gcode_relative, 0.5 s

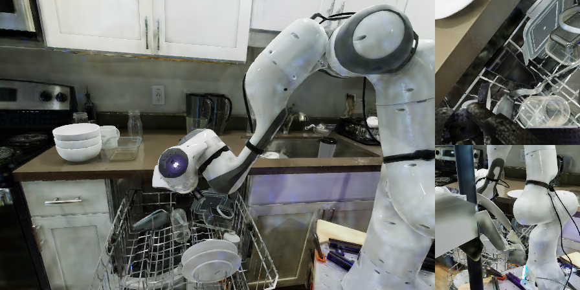R 598 -35 -25, 32 -70 -64, -84 9 -53, 85. Camera 224 551 390, 40 -86 -33, -90 -44 6

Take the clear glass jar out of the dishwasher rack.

G91 G1 X21.9 Y30.4 Z-37.9 A-1.8 B14.4 C3.4 S84.8
